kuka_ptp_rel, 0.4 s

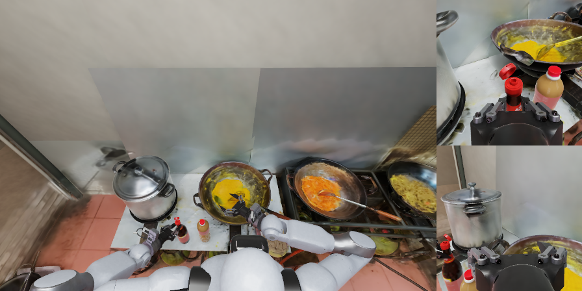R joints -6 35 -43 137 78 -23 29, 420 57 419, 63 69 -34, 74 -67 1, 89. L joints 36 22 50 -127 -70 -17 1, 342 319 263, 69 -41 -59, -50 -86 1, 27. Camera -83 59 1382, 68 3 -73, 2 -100 -2

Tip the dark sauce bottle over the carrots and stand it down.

R: GRIP(89.8)
L: PTP_REL {A1 -2.15, A2 14.32, A3 -11.79, A4 -6.00, A5 -12.12, A6 6.08, A7 11.56}
L: GRIP(0.0)
